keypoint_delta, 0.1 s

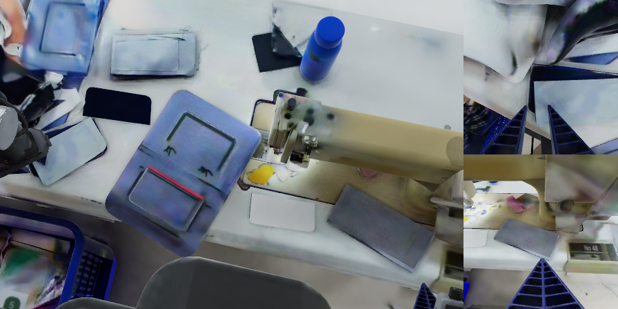R 321 989 -10, 12 63 76, 99 0 -15, 0. L -390 1114 226, 0 100 0, 88 0 47, 31. Camera 1134, 0 98 22, 100 0 0

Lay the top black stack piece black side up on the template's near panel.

R506497499503500500503500499 L499499501503500505496500500
